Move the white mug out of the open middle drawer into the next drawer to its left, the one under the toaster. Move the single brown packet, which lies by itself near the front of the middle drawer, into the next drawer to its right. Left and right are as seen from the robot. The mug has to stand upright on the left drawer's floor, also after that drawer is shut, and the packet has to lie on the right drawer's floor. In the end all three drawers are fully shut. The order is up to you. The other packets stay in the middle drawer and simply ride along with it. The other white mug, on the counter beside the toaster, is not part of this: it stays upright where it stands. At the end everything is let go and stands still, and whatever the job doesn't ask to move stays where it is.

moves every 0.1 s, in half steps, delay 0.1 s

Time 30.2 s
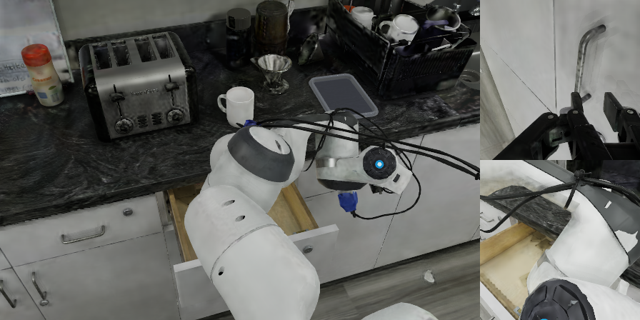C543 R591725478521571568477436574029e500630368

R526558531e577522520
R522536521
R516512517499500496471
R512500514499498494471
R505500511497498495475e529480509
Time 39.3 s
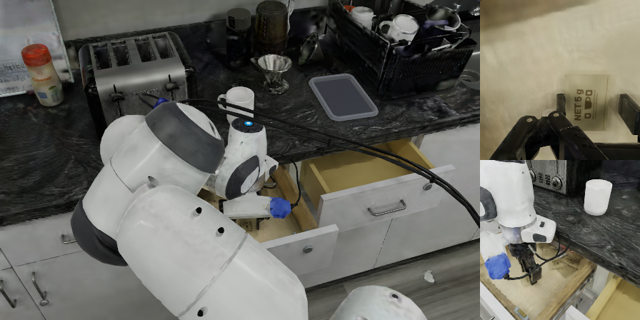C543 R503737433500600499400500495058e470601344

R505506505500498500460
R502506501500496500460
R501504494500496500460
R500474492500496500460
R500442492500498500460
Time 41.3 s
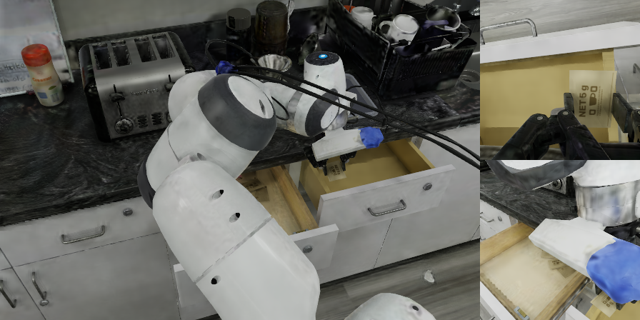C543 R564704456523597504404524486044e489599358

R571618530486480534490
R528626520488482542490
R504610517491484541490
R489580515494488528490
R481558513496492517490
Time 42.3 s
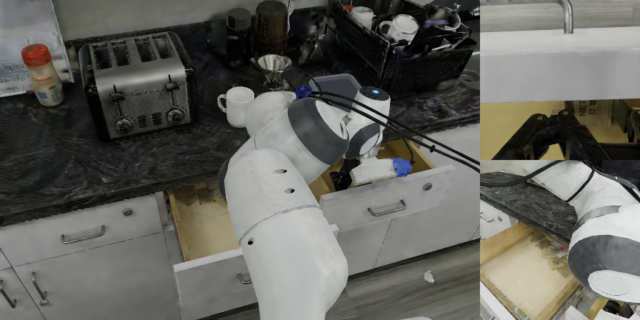C543 R576735460501600500403501474044e513616372

R495492503
R493490504
R492492502
R494494499
R497494497
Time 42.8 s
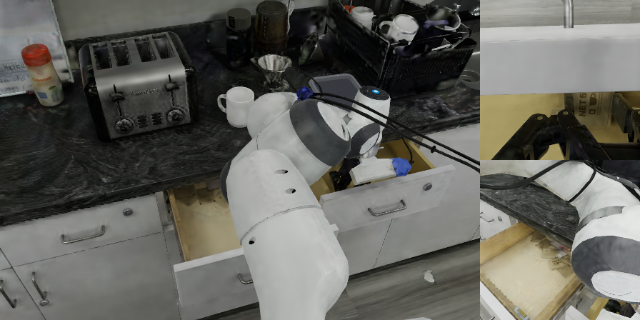C543 R576734461500600500404500474044e514617372

R501496496
R501496496
R501496498
R501496498
hold
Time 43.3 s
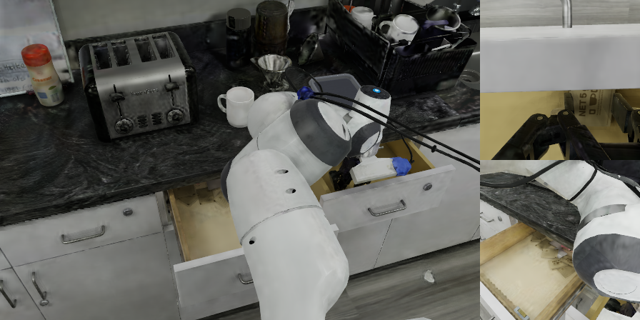C543 R576734461499600500404499473044e514617372

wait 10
R501500496500500500514
R499500496500500500514
R499500496500500500514
R500500498500500500508
R500466500
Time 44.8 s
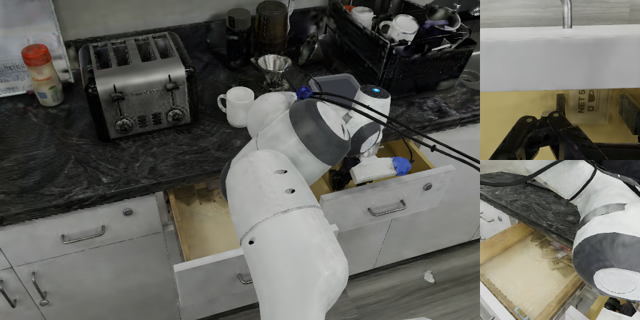C543 R576734461500600499404499473058e514616372

R500434500
R497382503
R492342502
R508330482499498488500
R527334458500496473500
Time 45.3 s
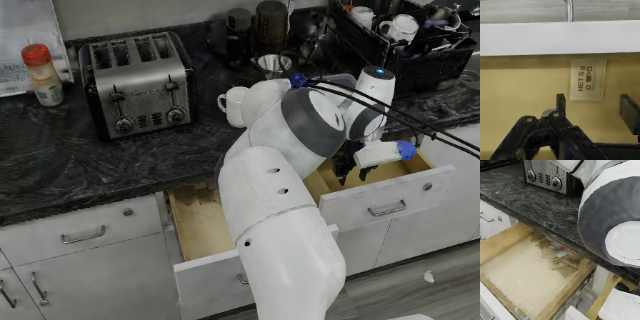C543 R577718462501600500404501473058e510610370

R550380428499492453493
R566426406499488436493
R582464396500484424490
R590482389500482416500
R603518389506490422489
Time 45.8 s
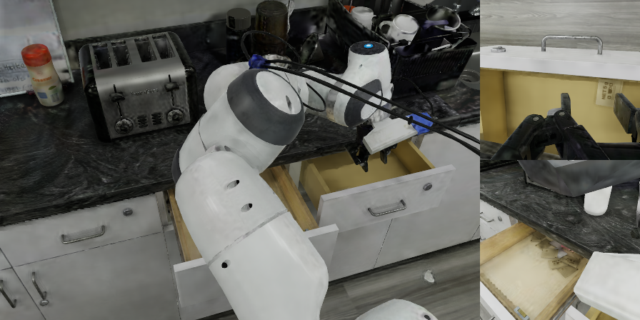C543 R588697449534594503411533468046e493602362

R612546393514496429493
R597596417523510459489
R578636442532518488494
R558654469535522510489
R547654491538524522494
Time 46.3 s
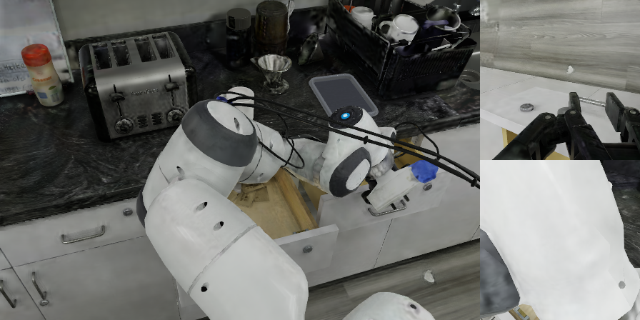C543 R601716429554584510418554480032e485611360

R532616531531518519494
R516580566527512516500
R503542596520506507500
R491524607515500503500
R482520613514502505500
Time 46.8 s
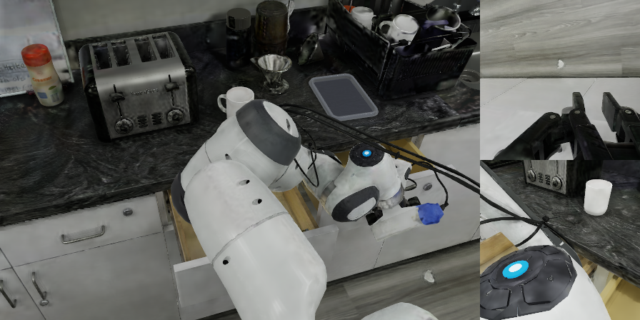C543 R604731432546588516412547494026e496615366

R480524612512504507500
R479524626514506515500
R475520650520506524500
R466518673524506529500
R462514684526506533500
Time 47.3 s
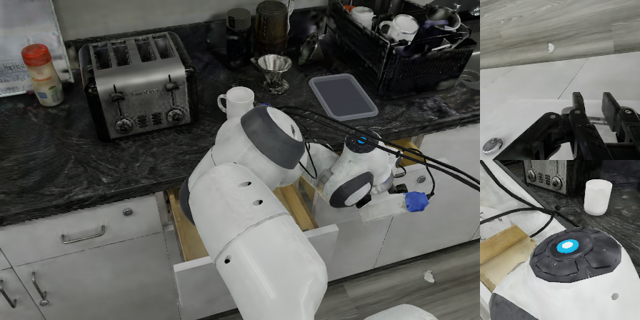C543 R598733447538590521408539500026e499619368

R465512671523506527500
R472512655520504522500
R476512631513502513500
R482514613510502506500
R489514583507502502500
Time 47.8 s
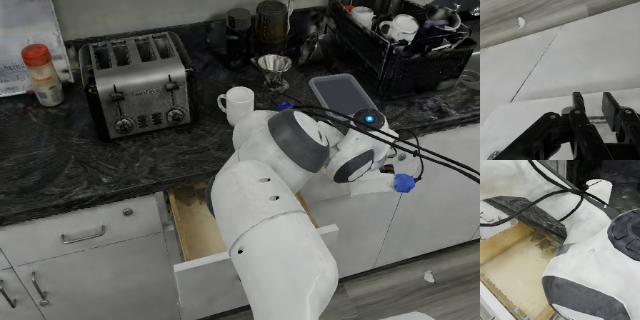C543 R591733470524593529403524506026e508622371

R498514560e537538508
R504514540
R503512536
R500510535
R500510535
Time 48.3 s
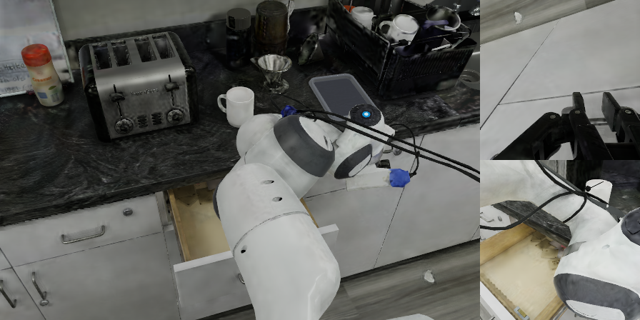C543 R591734474524592530403523507026e511625372

R498508533
R493504532
R489498530
R486496528
R484492527
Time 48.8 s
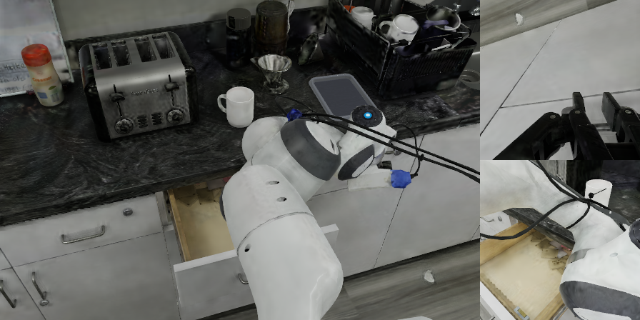C543 R593736475524593529403523508026e513627372

R484492527
R484492527
R484492527
R484492527
R484492527
R484492527
R492490494
R501490461504496499500
R491472405495494497500
R478452351485492496500
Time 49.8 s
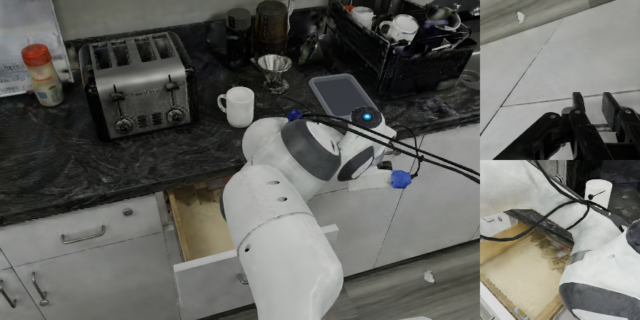C543 R594736474526592530403524508026e512626372

R455428313474490496500
R429412293468490495500
R417404277464488494500
R414404266460488495500
R412412258458488498500
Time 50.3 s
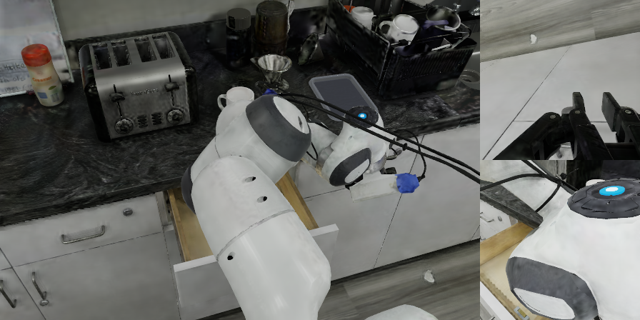C543 R588723449532593517406533497026e495609364

R413418254459490502500
R400436259463490509500
R388452266466492514500e413384369
R363482284475494523500e434388372
R348506300482494529500
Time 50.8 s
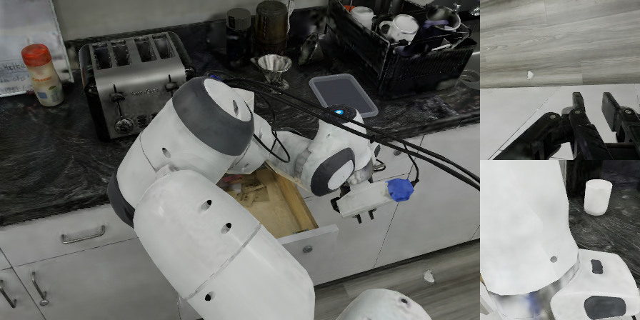C543 R574713420533594502407533487026e478594349

R336534326490494535500
R330550344498498542500
R326562361503498545500
R331564372507498546500
R339562381508496543500
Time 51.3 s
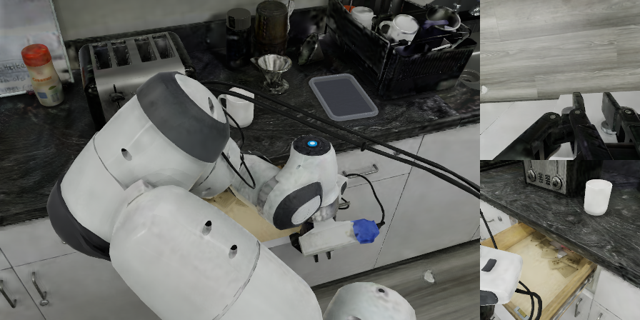C543 R544722397515599499403515483026e471583334

R346556385509496539500e518448463
R377542417508496531500e507468471
R407528448505496521500
R443514485503496512500
R463506515502498508500
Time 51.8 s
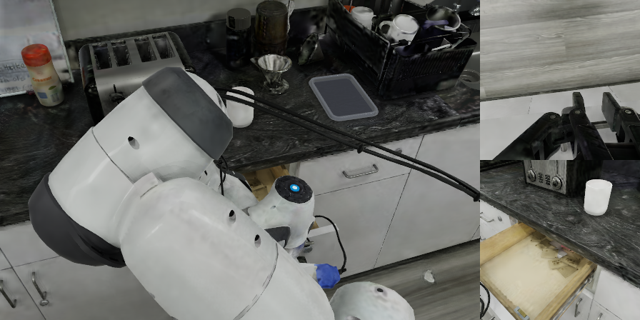C543 R517733387495600503402496482026e471580330

R475502541503500505500
R477504559505502505500
R470504590508502506500
R462506614510502508500
R457506630511500510500
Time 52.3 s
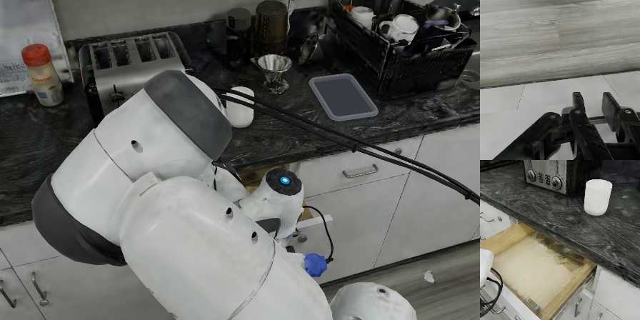C543 R510733400492599508402493481026e471583333

R455506638513500509500
R454506643513500509500
R456508640513500509500
R456508640512500507500
R458510640512500507500
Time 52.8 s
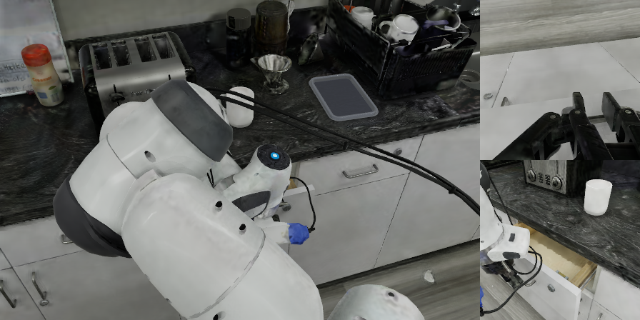C543 R502733426486598517403490480026e472591340

R462510624510500506500
R465510611508500506500
R472510589
R477510574
R486510545
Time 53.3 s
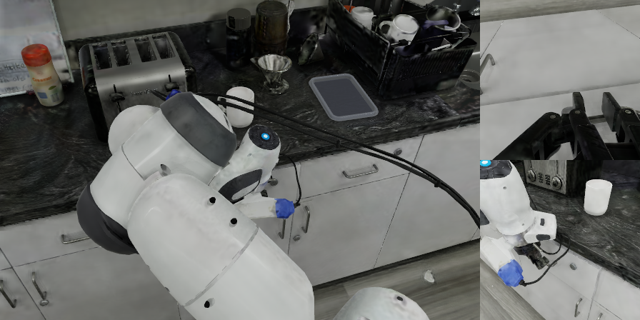C543 R496734446483596522403488479026e473599346

R492508527
R492500525
R489494523
R500482490
R509470459
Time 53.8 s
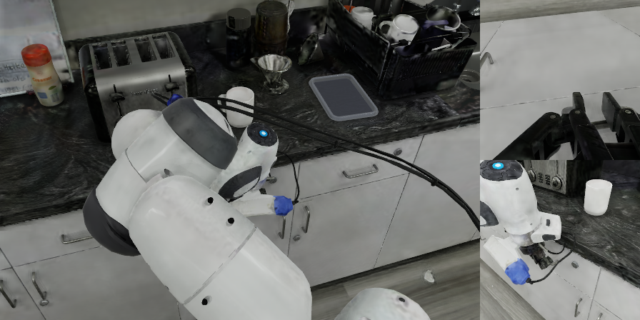C543 R496736447484597520403488479026e473601347

R523436416504502501540
R535404374504502501540
R535396358502500501540
R528406351499498504540
R517438374497498505539
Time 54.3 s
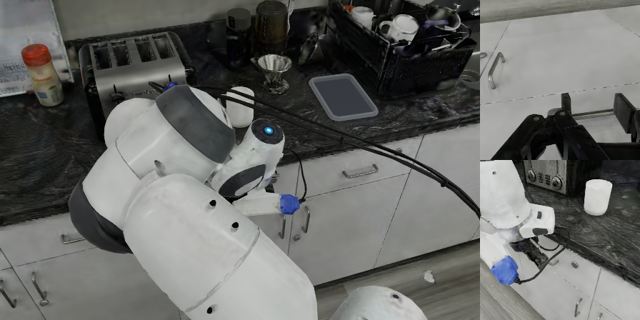C543 R500726441485596523403490480053e472593343

R515466400497498503529e508430449
R514486421496498501520
R515496435496498499510
R513502441
R513502443
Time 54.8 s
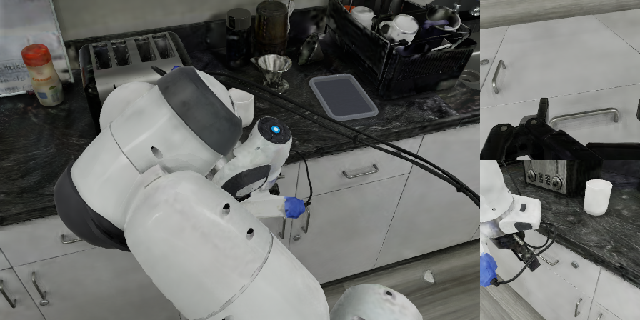C543 R500720433483596523403488480088e474583337

R512500450
R514500457
R515502470
R514502482
R511502493
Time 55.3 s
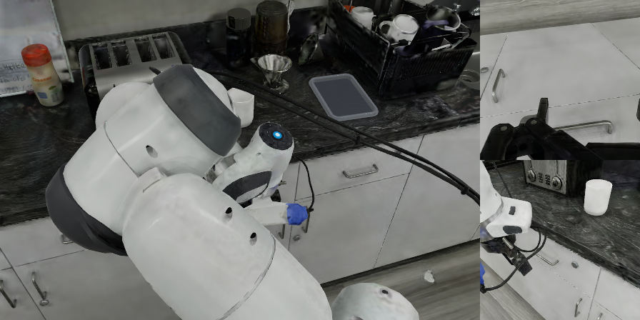C543 R501719427483596521403488479088e473581334

R505502503
R501502506
R499502506
R499502506
R499502506
R499502506
R499502506
R498502507
R499504506
R499504504
R500504502
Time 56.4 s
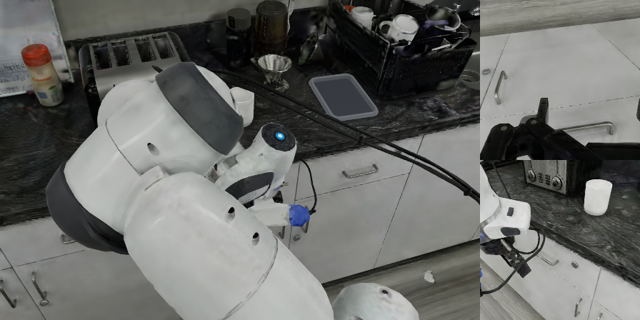C543 R502719427483596521403488479088e474580334

R502504501
R502506501
R502506501
R502506501
R500504502
R500504502
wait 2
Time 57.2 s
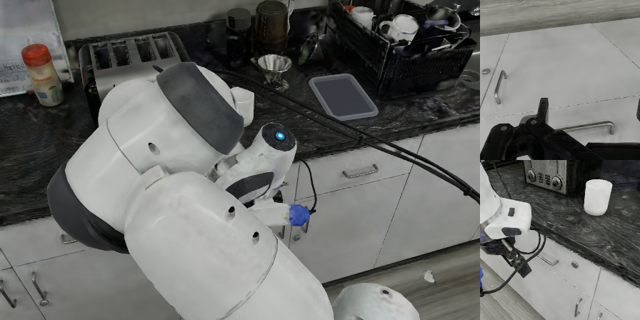C543 R502719427483596521403488479088e474580334

hold
hold
hold
hold
hold
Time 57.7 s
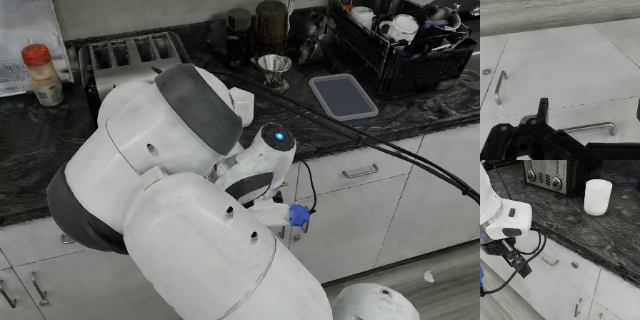C543 R502720427484596521403488479088e474581335

done
